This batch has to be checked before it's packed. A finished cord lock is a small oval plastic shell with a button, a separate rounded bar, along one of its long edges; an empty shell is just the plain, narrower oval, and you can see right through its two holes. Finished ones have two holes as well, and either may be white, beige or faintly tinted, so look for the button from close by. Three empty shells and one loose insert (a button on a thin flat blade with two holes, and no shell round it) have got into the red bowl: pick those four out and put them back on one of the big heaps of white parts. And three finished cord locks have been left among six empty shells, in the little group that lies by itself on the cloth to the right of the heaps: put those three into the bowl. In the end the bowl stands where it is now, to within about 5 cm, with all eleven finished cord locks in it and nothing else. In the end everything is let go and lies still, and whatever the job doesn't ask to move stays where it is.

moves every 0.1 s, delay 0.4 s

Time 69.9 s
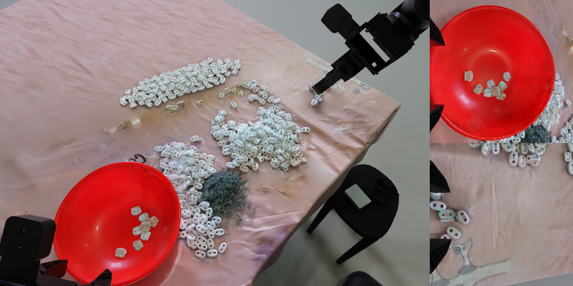C558 R572673398473592528573500569057e662594361 L444650276511587549598500479069e487575181

hold
R499504500503499503465
R498506502507497506465
R499507501508496507474
R498508499507496508491
R500511497504498504500
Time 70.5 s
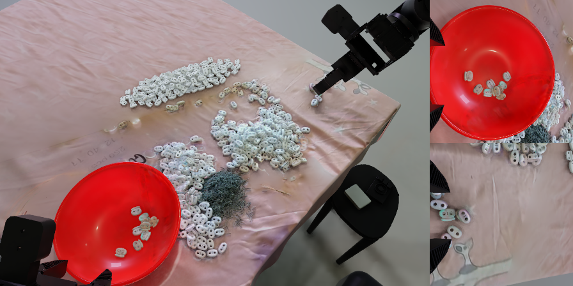C558 R571674399471591530572500569049e663594361 L444650276511587549598500479069e487575181

R502513497
R500510499
R501509500
R501505500
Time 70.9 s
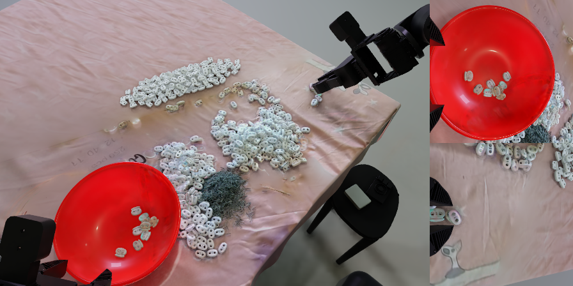C558 R570676400462585537569500572024e668594359 L444650276511587549598500479069e487575181

R502504500
R504504501
R505505502
R506506503
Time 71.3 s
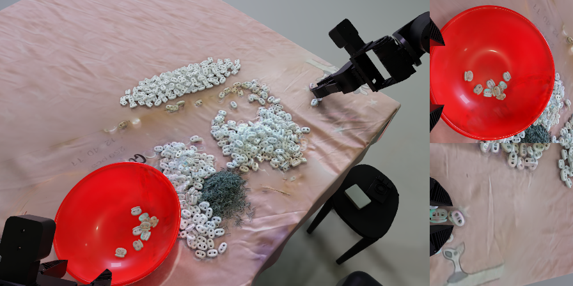C558 R570679400461584537569500572023e668595359 L444650276511587549598500479069e487575181

R507506504
R507506502
R507506501
R507505500499500498488
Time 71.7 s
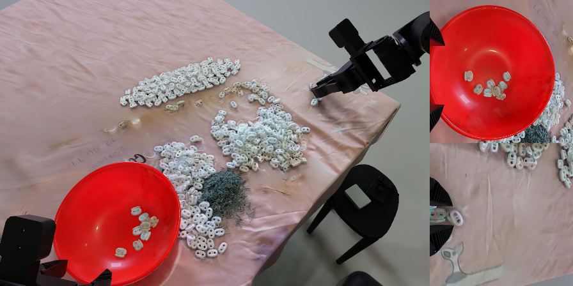C558 R570680400460584537569500572023e668595359 L444650276511587549598500479069e487575181

R507505500499500498488
R507505500500500498490
R507506500500500498495
R506506499499500498495
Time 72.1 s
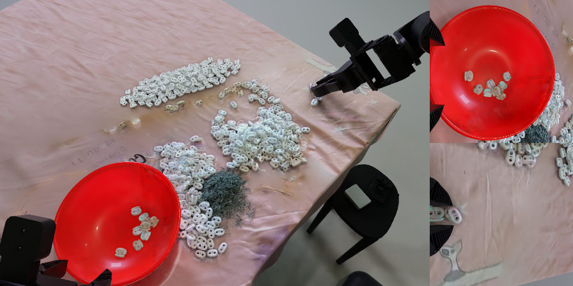C558 R570680401460584537569501572021e668595359 L444650276511587549598500479069e487575181

R505505498499500499495
R505500498499500499505
R505495498
R502483498
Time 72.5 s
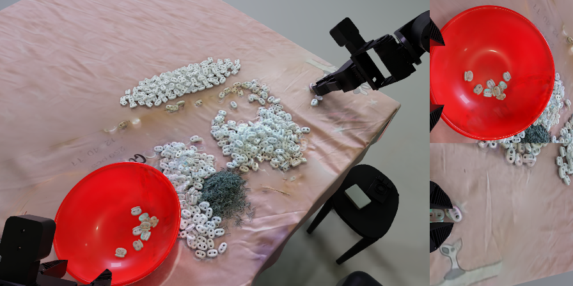C558 R571680401460584537569500572017e669595358 L444650276511587549598500479069e487575181

R498471500
R495475504
R496489503
R497497500
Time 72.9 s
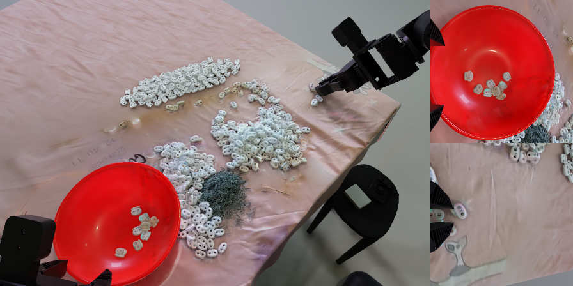C558 R573679400463586536569500572017e669593358 L444650276511587549598500479069e487575181

R497496500
R497496500
R497497500
R498497501
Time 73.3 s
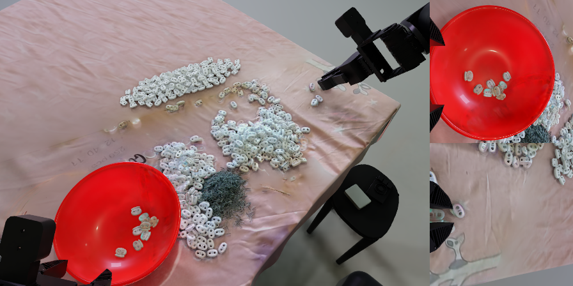C558 R573673401462585536569500572017e670592358 L444650276511587549598500479069e487575181

R498498501
R499498500
hold
hold
hold
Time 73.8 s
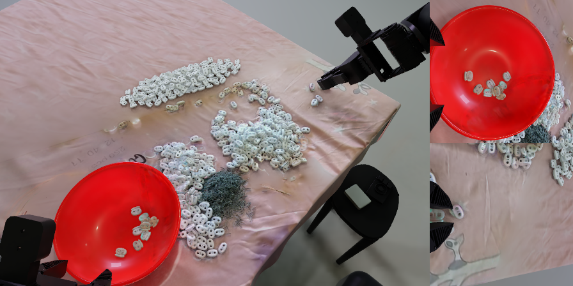C558 R572673401461585536569500572017e670592358 L444650276511587549598500479069e487575181

hold
R491493492501495501500
R481486482502489503500
R476483478502486504500
R478484478502486504500
R478484478502486504500
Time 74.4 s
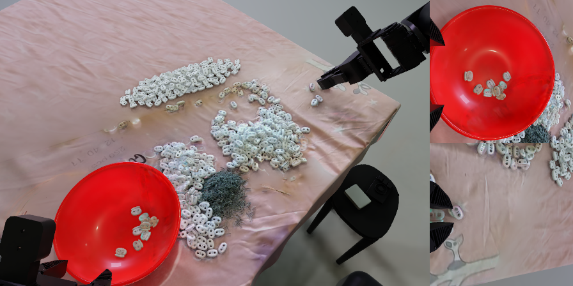C558 R572672400461585536568500573017e670591358 L444650276511587549598500479069e487575181

R477486477502486504500
R476487477502488504500
R476489475501489503500
R475491475501490502500
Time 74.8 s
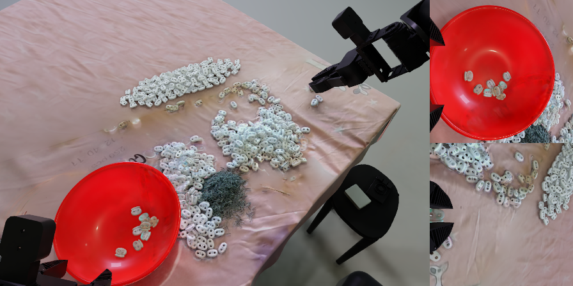C558 R562665391448581529551502586017e669591359 L444650276511587549598500479069e487575181

R475493476501491501500
R475495476501491501500
R474495476500492501500
R474496475500492501500
